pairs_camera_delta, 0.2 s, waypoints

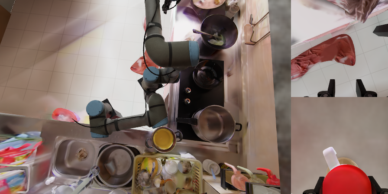R 338 220 1616, 32 17 93, 9 97 -21, 66. L 151 -626 1063, 0 21 98, -46 87 -19, 35. Camera 1849, 0 -21 -98

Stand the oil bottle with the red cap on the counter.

R: position x=+0 y=+0 z=+0 rotation rx=+0.1 ry=+0.0 rz=+0.0 grip=-40 | L: grip=+1
